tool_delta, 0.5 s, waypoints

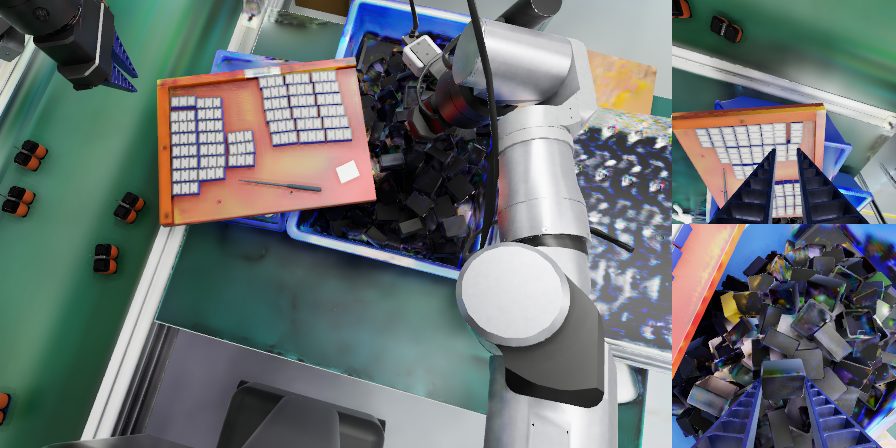R 148 665 345, -21 93 30, 82 0 57, 42. L -305 563 362, 8 100 0, -6 0 100, 22. Camera 820, 0 97 25, 100 0 0

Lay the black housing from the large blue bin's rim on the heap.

R499500490500499500515 L500500500500500500499
